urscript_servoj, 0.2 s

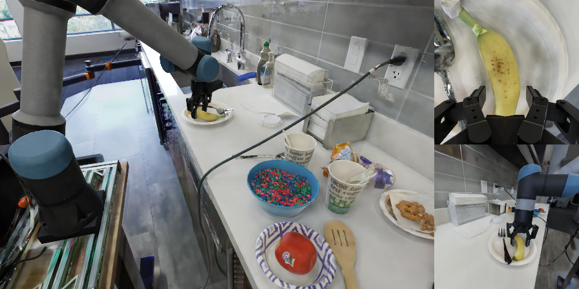R joints -152 -66 107 -129 -82 79, 415 413 26, -9 10 -99, -77 -64 1, 56. Camera 308 -531 490, 15 82 -55, 98 -21 -4
servoj([-2.6493, -1.1584, 1.8631, -2.2460, -1.4364, 1.3714])
rq_move(86)

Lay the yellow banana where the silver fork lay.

rq_move(164)
